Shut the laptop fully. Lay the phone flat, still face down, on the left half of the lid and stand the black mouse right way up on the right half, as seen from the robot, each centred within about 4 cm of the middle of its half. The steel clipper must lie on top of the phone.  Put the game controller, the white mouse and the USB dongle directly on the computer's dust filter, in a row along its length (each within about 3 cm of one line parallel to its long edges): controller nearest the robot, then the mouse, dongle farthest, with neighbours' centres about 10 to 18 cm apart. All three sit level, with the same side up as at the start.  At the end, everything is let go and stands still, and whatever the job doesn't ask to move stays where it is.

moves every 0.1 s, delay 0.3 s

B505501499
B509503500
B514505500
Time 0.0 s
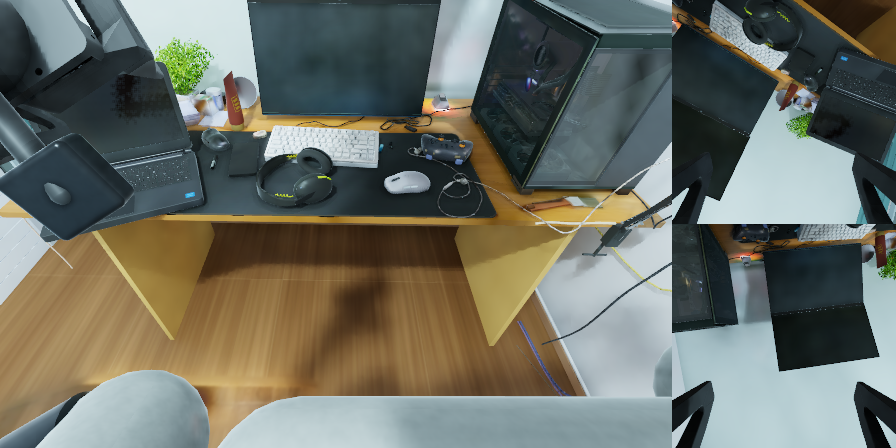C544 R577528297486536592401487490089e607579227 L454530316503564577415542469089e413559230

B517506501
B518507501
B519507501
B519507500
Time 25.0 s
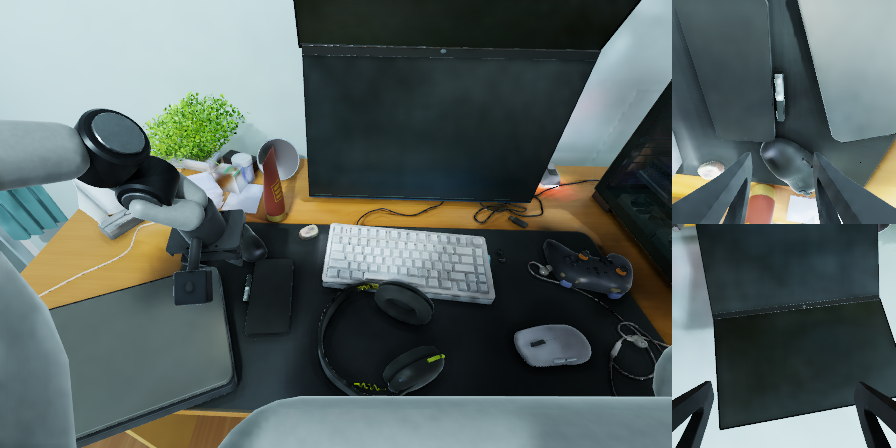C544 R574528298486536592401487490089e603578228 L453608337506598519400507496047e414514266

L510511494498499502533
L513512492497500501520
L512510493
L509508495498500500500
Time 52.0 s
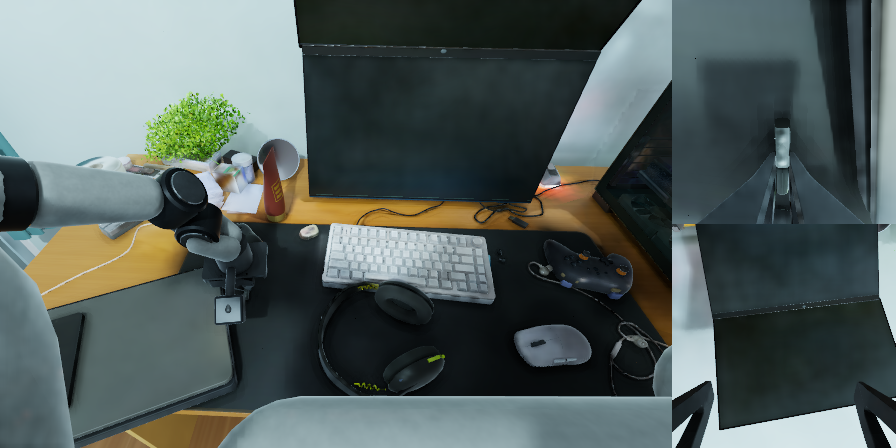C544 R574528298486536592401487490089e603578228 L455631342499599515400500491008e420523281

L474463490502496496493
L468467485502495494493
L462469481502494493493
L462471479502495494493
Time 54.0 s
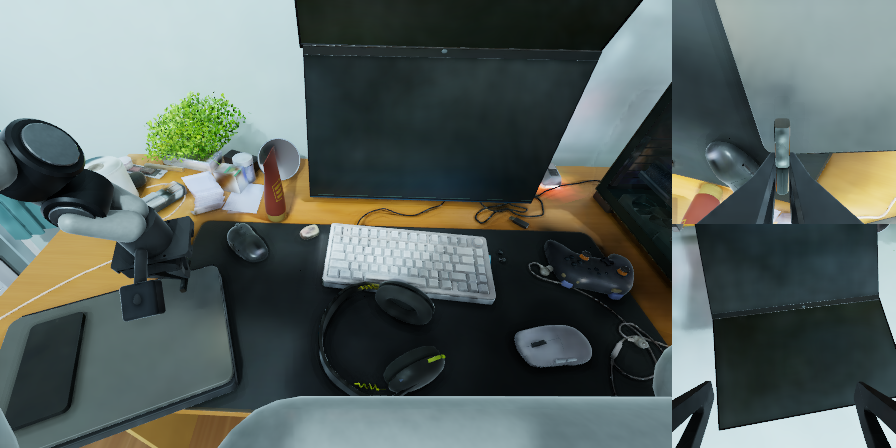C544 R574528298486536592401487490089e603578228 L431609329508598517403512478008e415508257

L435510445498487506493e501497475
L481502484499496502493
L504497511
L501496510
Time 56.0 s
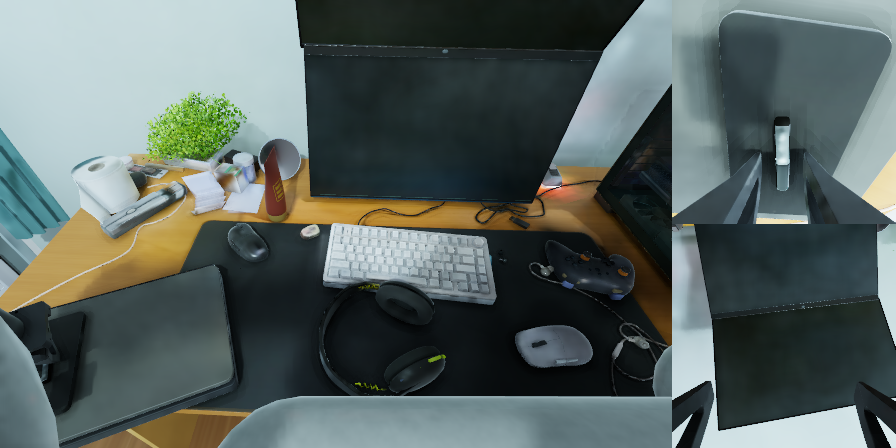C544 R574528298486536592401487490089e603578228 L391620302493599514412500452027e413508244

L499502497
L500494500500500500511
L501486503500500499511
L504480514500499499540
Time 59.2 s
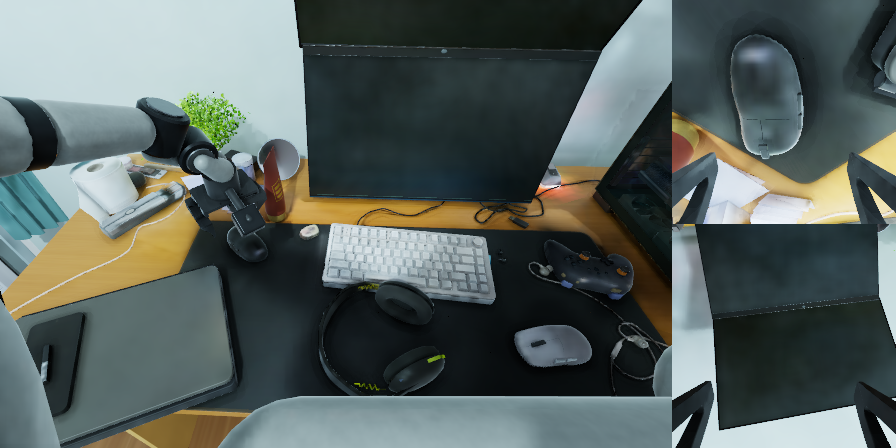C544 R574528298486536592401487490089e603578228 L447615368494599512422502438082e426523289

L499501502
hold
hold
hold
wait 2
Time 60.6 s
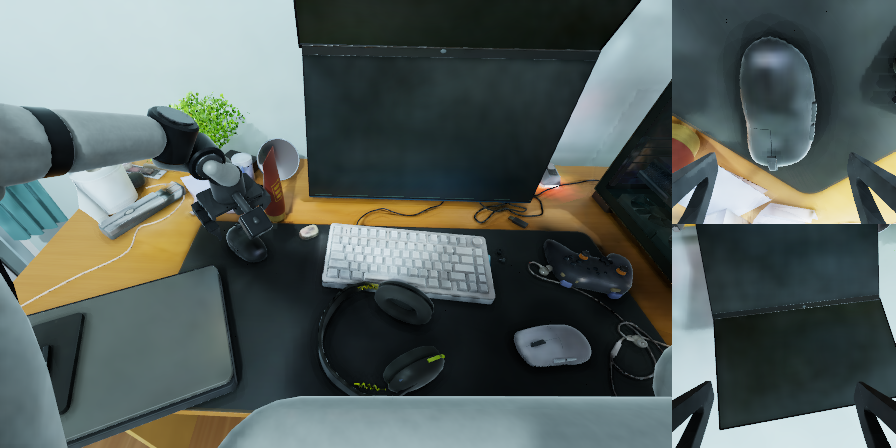C544 R574528298486536592401487490089e603578228 L449619369494599511424502435082e428526291

L501516499499500501460
L501507499499500501460
L500500501500500501460
L499498501500500501460
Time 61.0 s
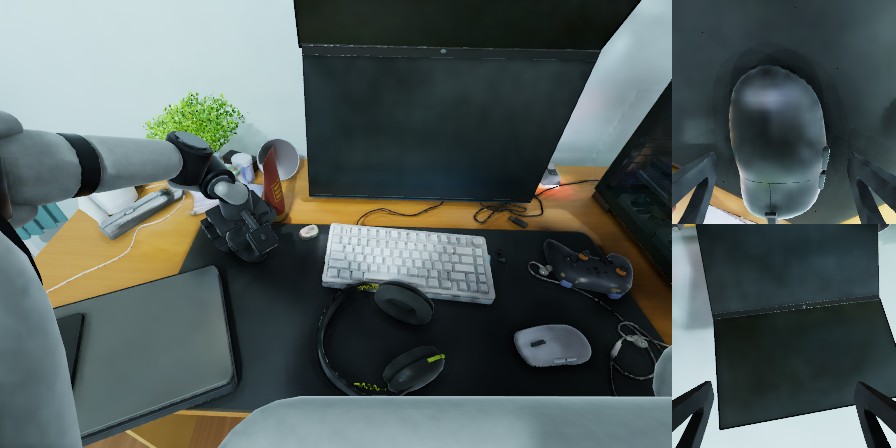C544 R574528298486536592401487490089e603578228 L449629369493599509424501435075e429531293

L499498501500500501460
L499499501500501501460
L499486501
L499473501
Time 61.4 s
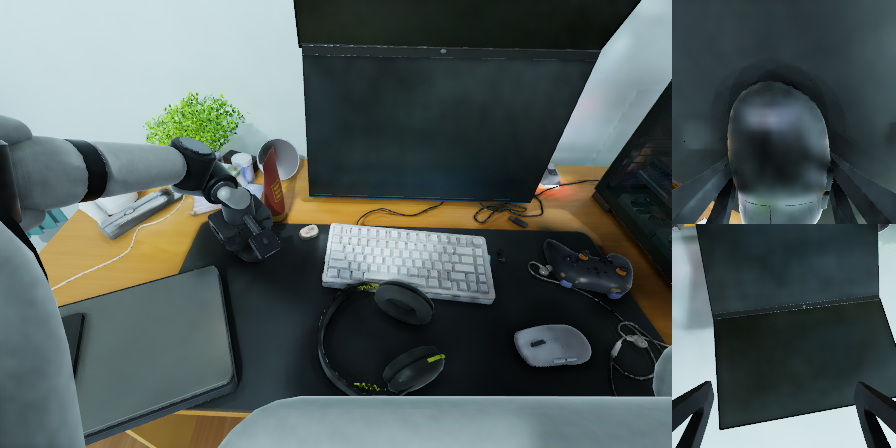C544 R574528298486536592401487490089e603578228 L450631368493599509425501434055e430532293

L497462494501502500490
L493461486501505500490
L484466472501509500490
L477470464501510500490
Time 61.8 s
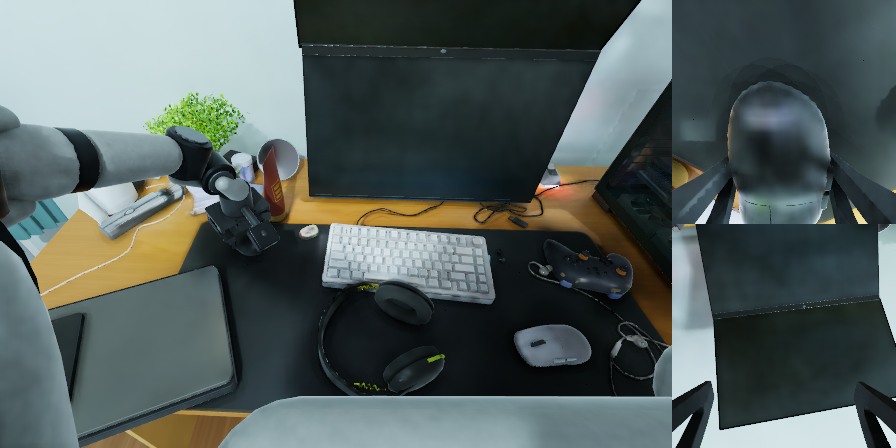C544 R574528298486536592401487490089e603578228 L449624369493599510424501435055e428528291

L476472460502511499490
L476471462503512499490
L486481478502507499490
L494493492
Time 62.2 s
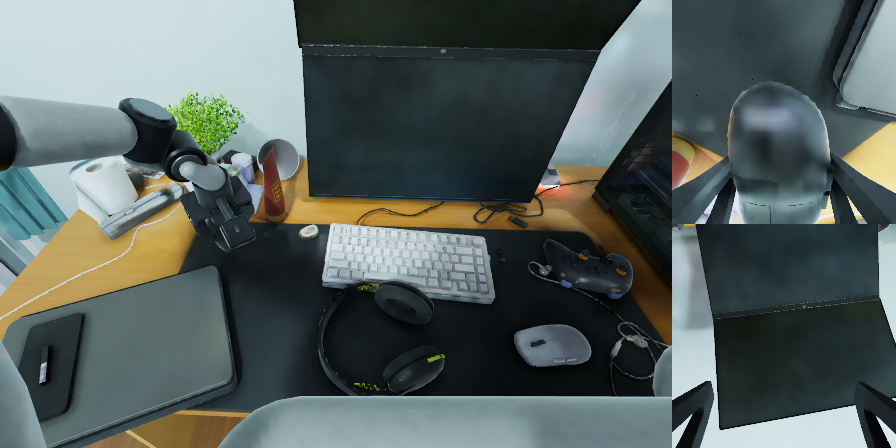C544 R574528298486536592401487490089e603578229 L444611358495599512417502444055e422517281

L502500499
L502501499
L503502498
L503502498
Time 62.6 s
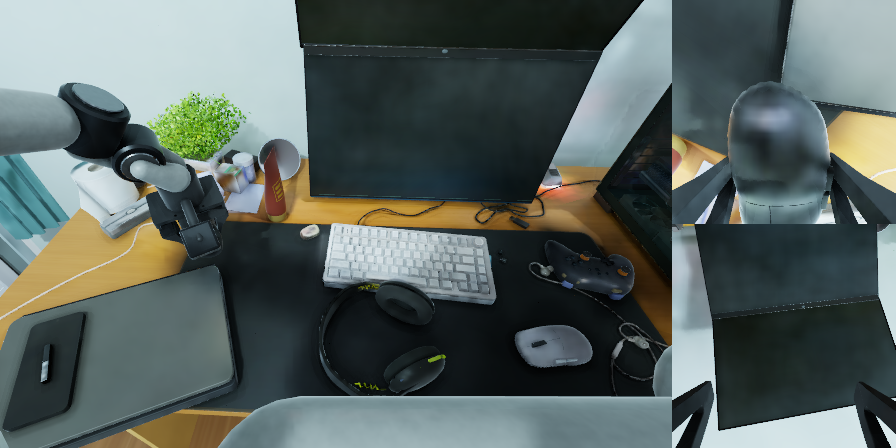C544 R574528298486536592401487490089e603578228 L439605350496599514413503451055e419511272

L503501499
L502501499
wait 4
L494505491500500501490e498499495
L481516468499501503490e494495481
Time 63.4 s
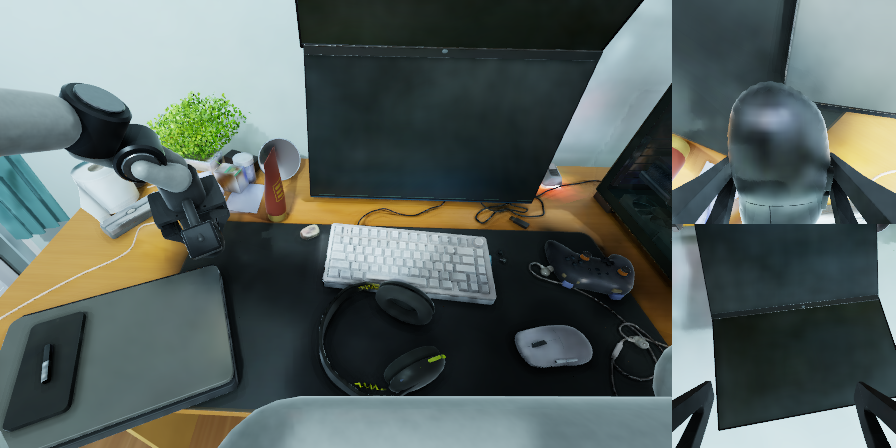C544 R574528298486536592401487490089e603578228 L439605350496599514413504451055e418511271

L468527439497502504490e490491463
L466527424498501503490e489490452
L478520429499500500490e492490452
L490510453e496493466
L495501485e499497485
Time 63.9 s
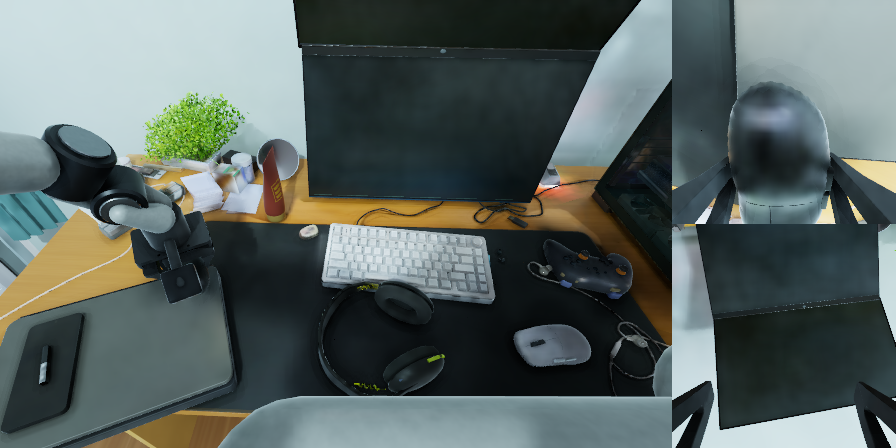C544 R574528298486536592401487490089e603578229 L433614333494599511411500454055e416510264

L498496503
L499497504
L499497503
L499497503
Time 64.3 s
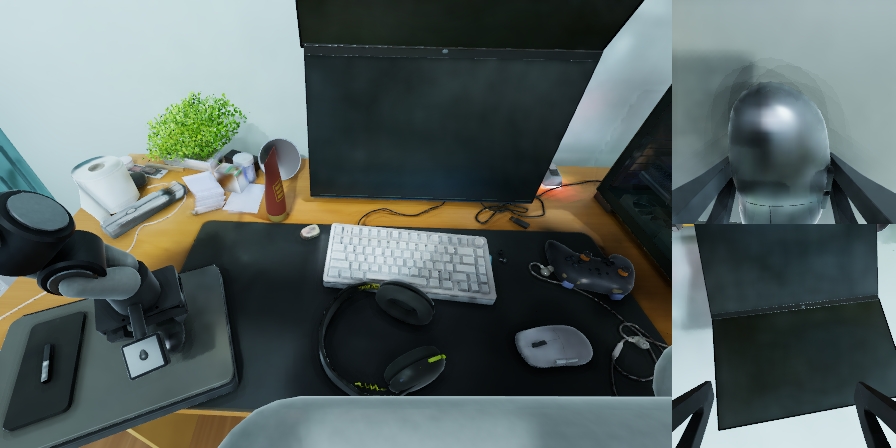C544 R574528298486536592401487490089e603578228 L429619315495599509411500454055e414508252

L499498503
hold
hold
hold
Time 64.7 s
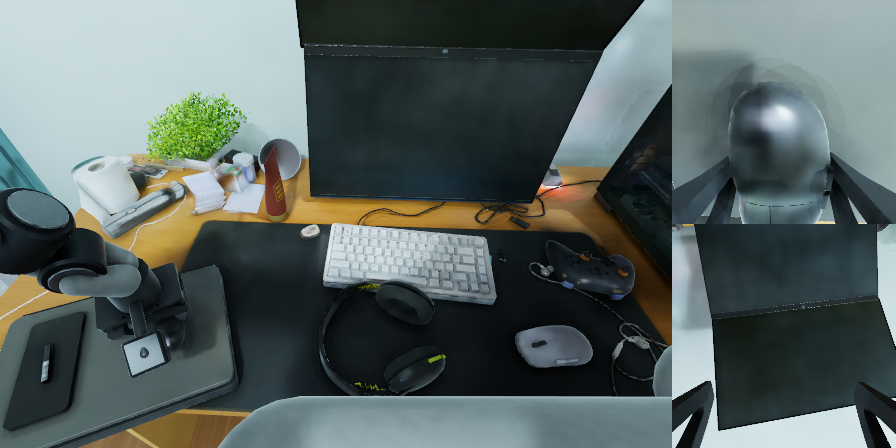C544 R574528298486536592401487490089e603578228 L429618316495599510411500454055e414507252

hold
L499504500
L499507500
L500510499
L500512498
L499508497499500499522
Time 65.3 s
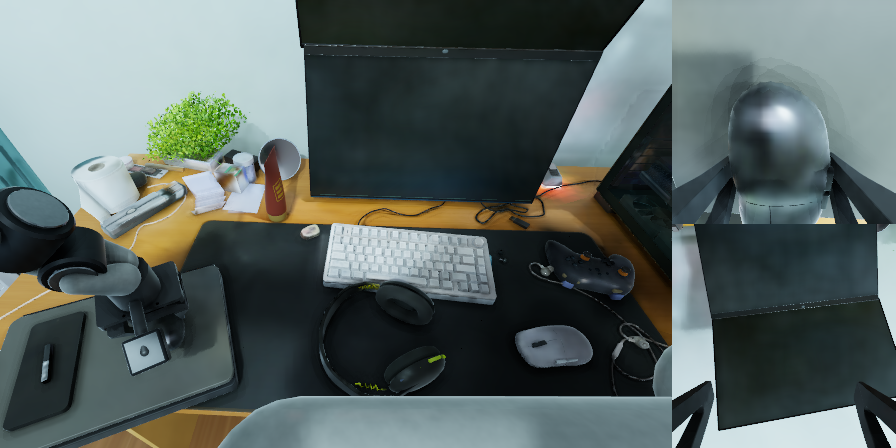C544 R574528298486536592401487490089e603578228 L429618317494599511411500454055e414508253

L499505497499500499522
L499503497499500500521
L498503497499500500505
L499503497
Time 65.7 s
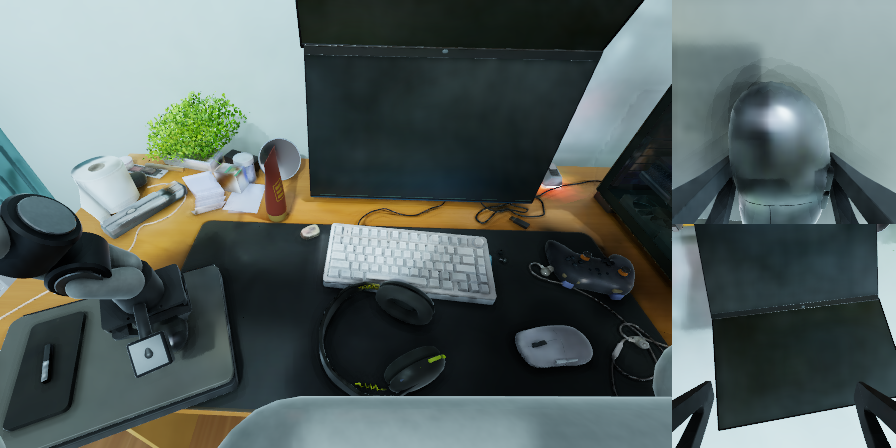C544 R574528298486536592401487490089e603578228 L430620317495599512411501454063e414508254

L499503497
L499503497
L500490498
L500477499
L499461501
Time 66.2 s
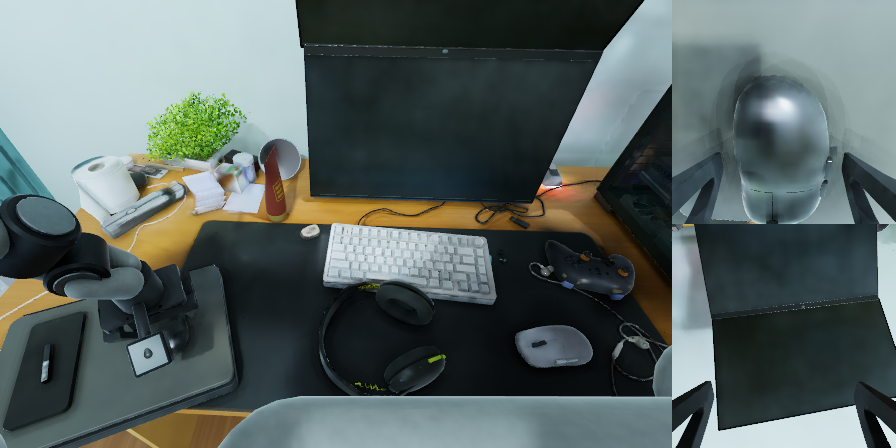C544 R574528298486536592401487490089e603578228 L429621317495599512411501454075e414508253

L501453503
L501449503
L500449502
L500468501
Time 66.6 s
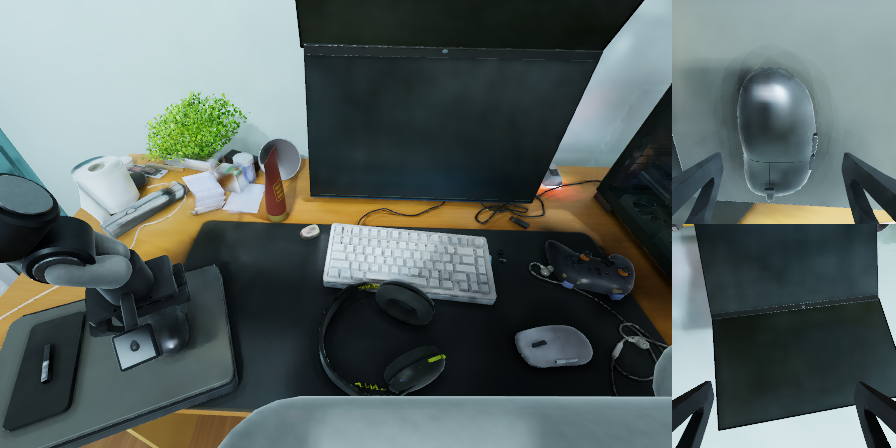C544 R574528298486536592401487490089e603578228 L429612316496599510411501455075e415505249

L501488501
L502501497
L503502497
L502501497
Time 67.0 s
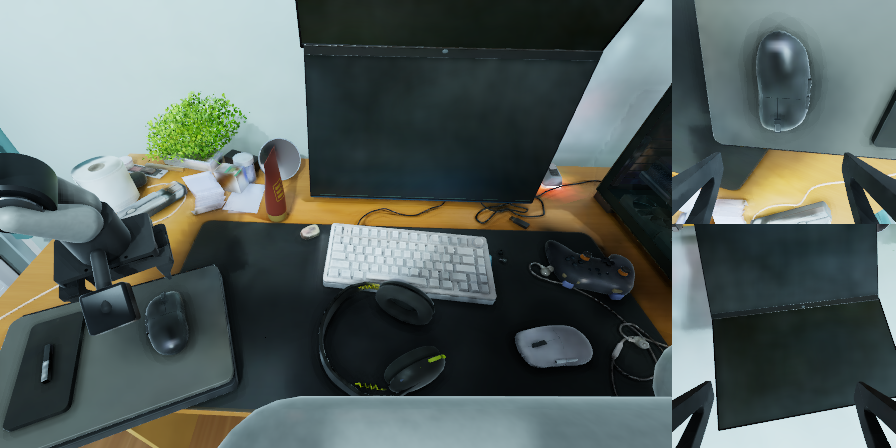C544 R574528298486536592401487490089e603578228 L429595318496599512411502454075e416502241

L502501497
L501501498
hold
hold
R499500501e500500500
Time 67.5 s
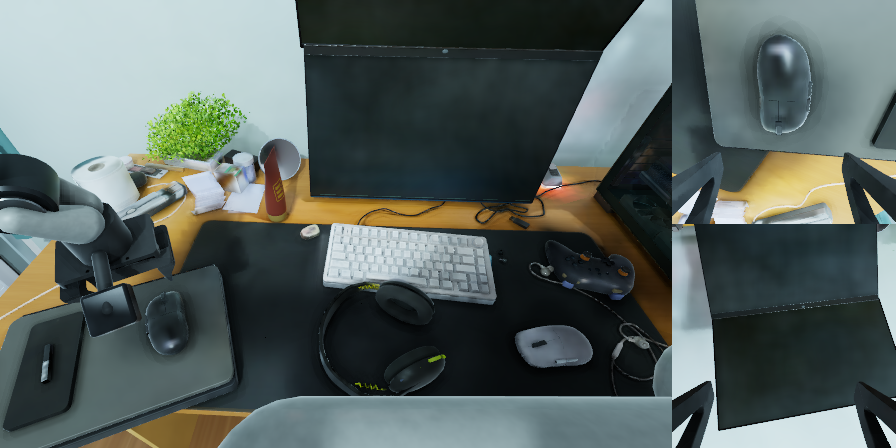C544 R574528298486536592401487490089e603578229 L429596318496599512411501455075e416502241

R497501503498498501500e502498502
R494501505497496503500e505496504
R490501508495493505500e508493506
R486501510493491506500e510490509
R484502513491489507500e513487511
R481501514489488508500e514485513
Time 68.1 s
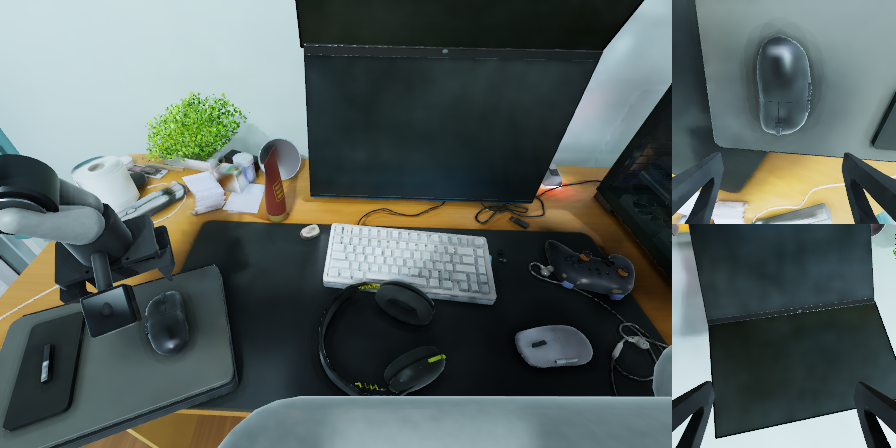C544 R572528299482539590402484487089e604577229 L429596317496599512411501455075e416502241

R479502515488488509500e515482515
R476503516486488509500e515481516
R475505517483488510500e515478517
R473506518481488510500e515476519
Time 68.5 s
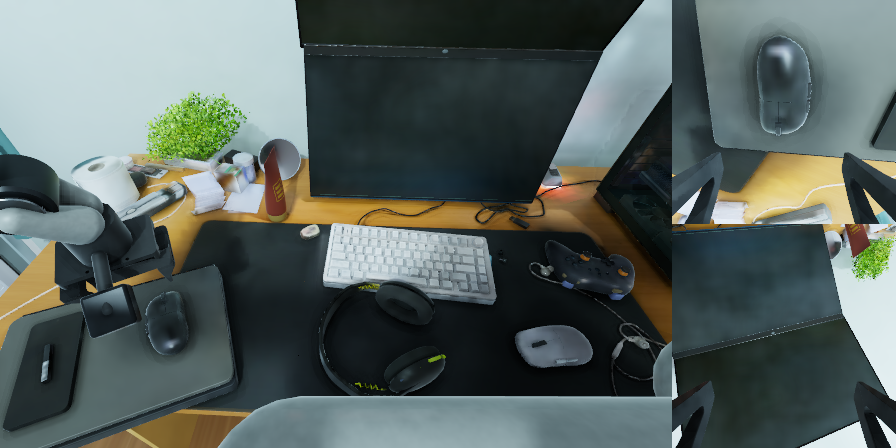C544 R565530304464548580407471476089e609572234 L429596317496599512411501455075e416502241

R473509518480490510500e514474519
R473511518478491509500e512473519
R473515519476493509500e511471520
R474518520475496508500e510470520
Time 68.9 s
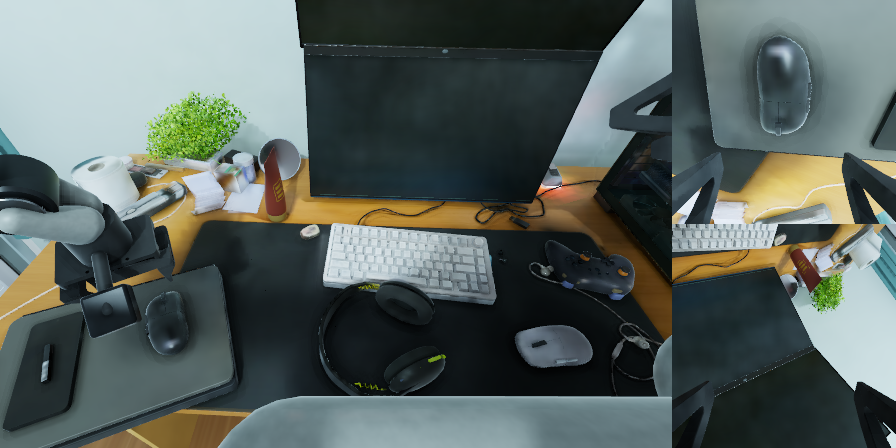C544 R555533311444559558418451471089e614564241 L429596317496599512411501455075e416502241

R475523519474498507500e508469520
R478527520473500505500e506468520
R482532519473503504500e504467519
R486535519473507502500e502467517
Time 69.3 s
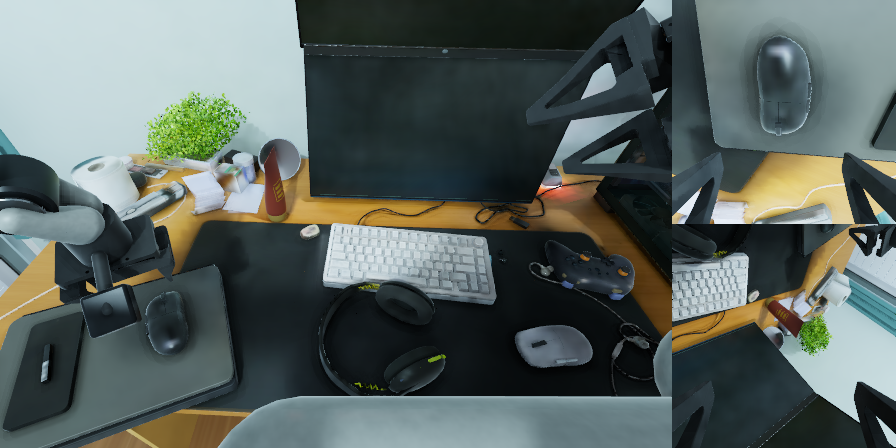C544 R544540318432566530428433485089e619553248 L429596317496599511411501454075e416502241

R491541518473509501500e500467516
R496549515472511499500e499470515
R502552512473514498500e498470514
R509551509476515495500e496468512
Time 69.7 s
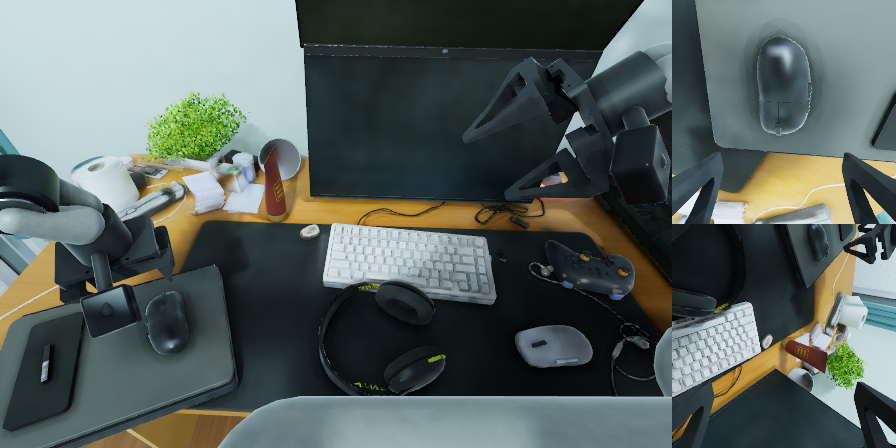C544 R537553326429570508432429516089e620540255 L429596317496599511411501454075e416502241

R513545507480516493500e494466510
R522551504479518492500e492468509
R530552500481519491500e492472507
R536548498484520490500e491472505
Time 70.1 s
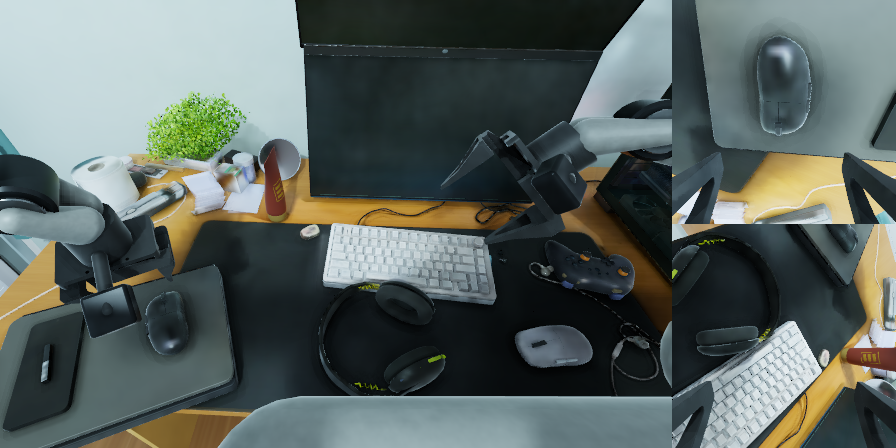C544 R539574330432573495436444553089e619528261 L429596317496599511411501454075e416502241

R540543494486519488500e491473504
R543538492488518487500e490475503
R545533489489517488500e490477502
R544529487491516488500e490480501
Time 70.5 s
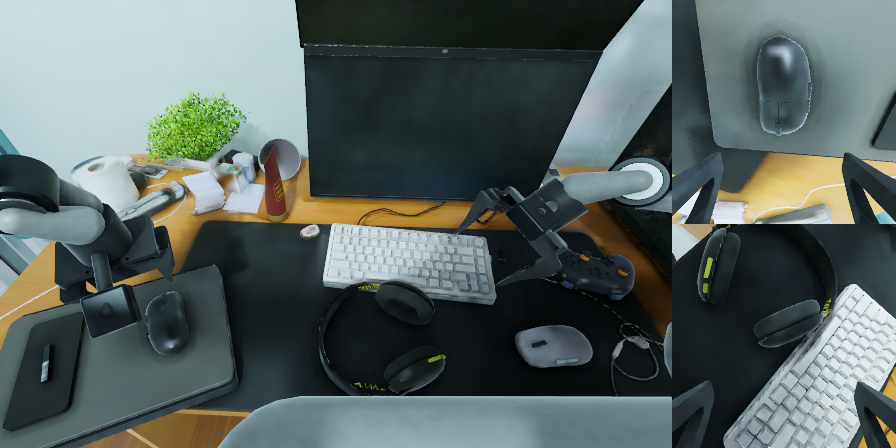C544 R551595329439578491449470581089e616517263 L429596317496599511411501454075e416502241

R542524487493515488500e491482500
R538518487494513490500e492484500
R533513487495510491500e492487500
R529510490497508492500e494489500
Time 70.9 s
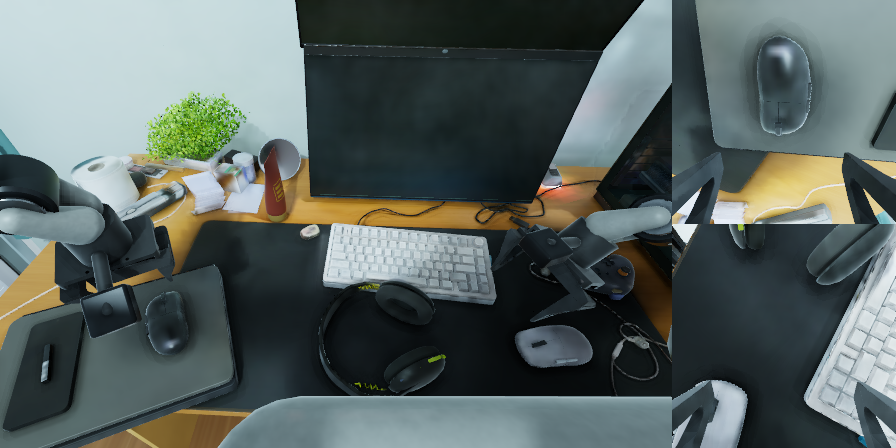C544 R567608323450586491467491594089e613509264 L429596317496599511411501454075e416502241

R522507494498506494500e495492500
R514504497499504496500e497495500
R507502499500503498500e499498500
R503501500
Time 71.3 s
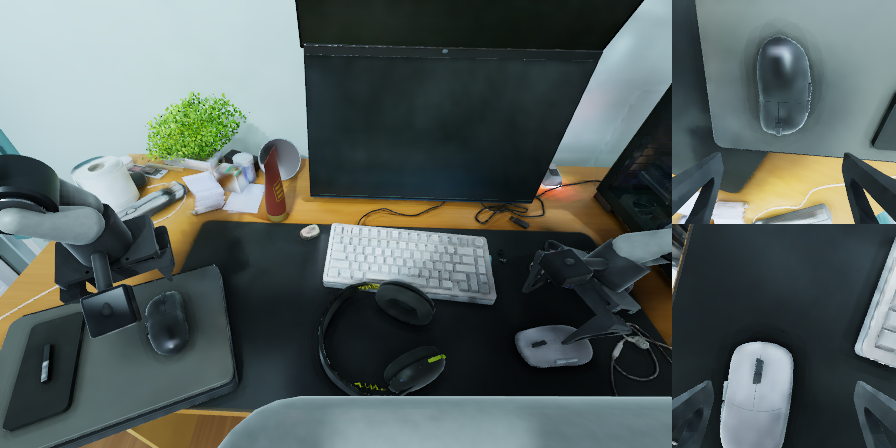C544 R579614318458590490479501598089e610504264 L429596317496599511411501454075e416502241

R501500502
hold
hold
R504504499501502499500
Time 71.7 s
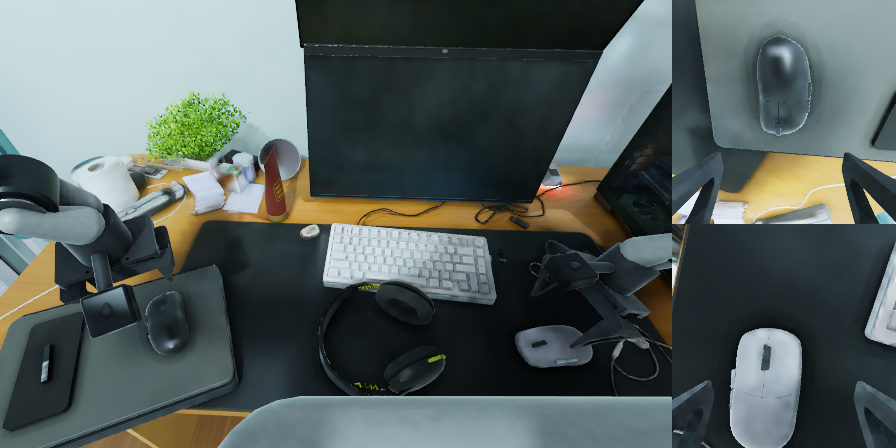C544 R581615317460591490482502598089e609503264 L429596317496599511411501454075e416502241

R506509496502504497500
R508513491502505496500
R505512491501504497500
R504513493500503498495
R504515494500502498495
R502517493500502499500
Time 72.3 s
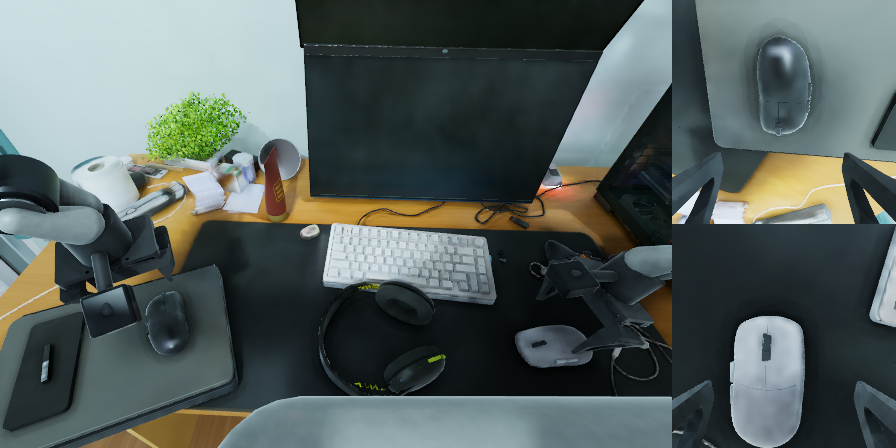C544 R584618316463593496488500599089e609503264 L429596317496599511411501454075e416502241

R500514494
R498514496
R499516498
R499517499
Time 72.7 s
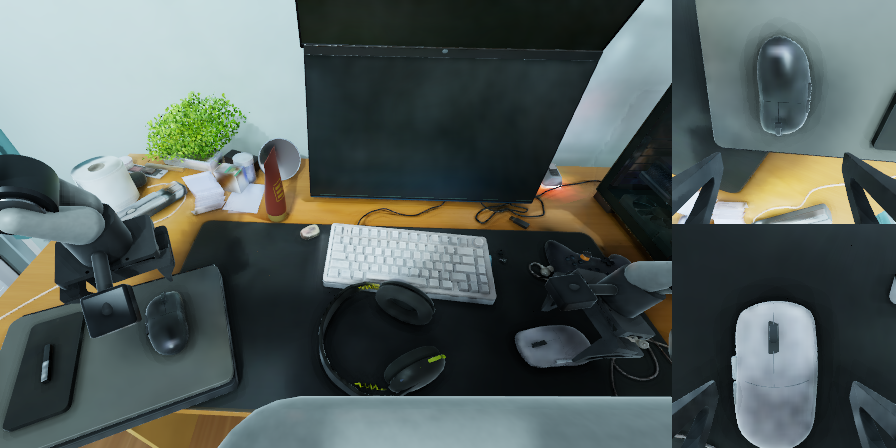C544 R586623314466594497491499600084e610505265 L429596317496599511411501454075e416502241

R501514502
R501508502501500499460
R500503502501500499460
R499500502501500500460
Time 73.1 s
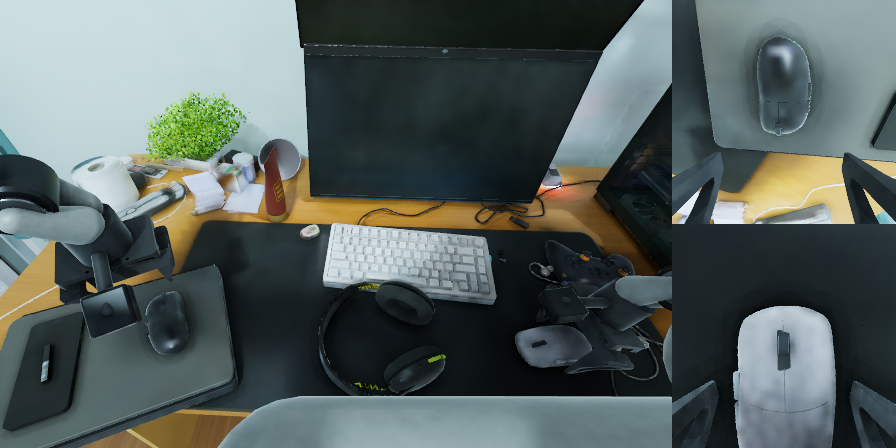C544 R585628313465594496491500600084e612509265 L429596317496599511411501454075e416502241

R499500502501500500460
R499500501501500500460
R499500501500499500460
R499486500
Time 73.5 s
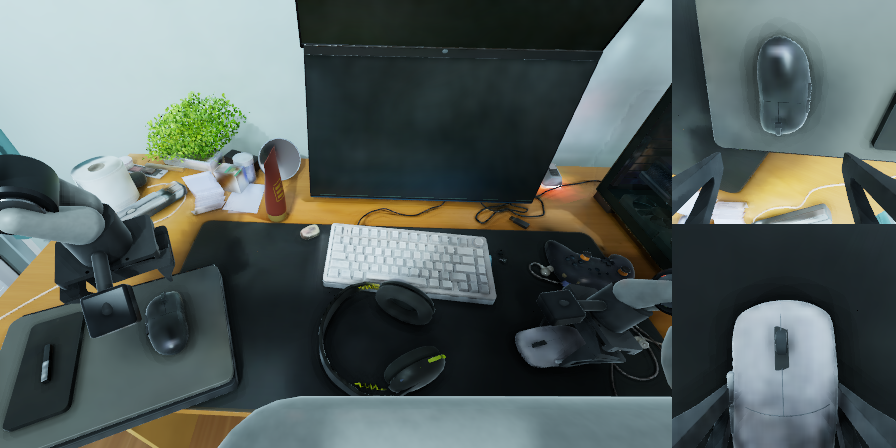C544 R586630313466594497492500600060e612510265 L429596317496599511411501454075e416502241

R499471500
R505456500500502500490
R512451501499504499490
R520449501498506498490
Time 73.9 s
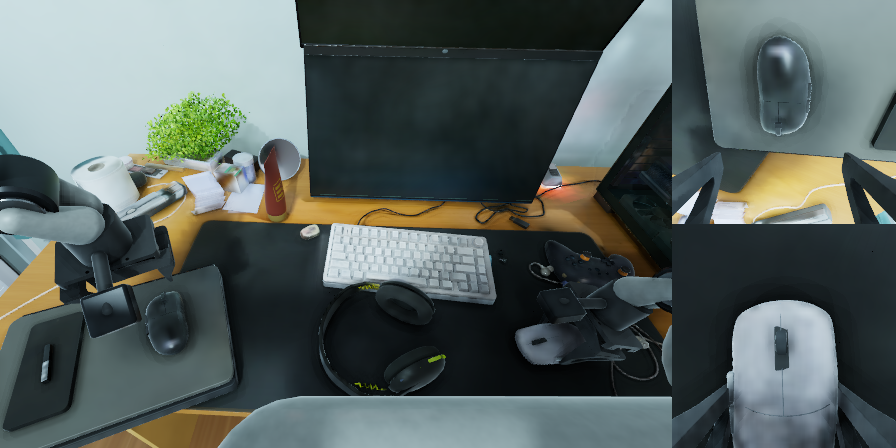C544 R586627314466594498491499600060e611508265 L429596317496599511411501454075e416502241

R524448502499507498490
R528448502499508497490
R530447503499509497490
R528447503499509497490
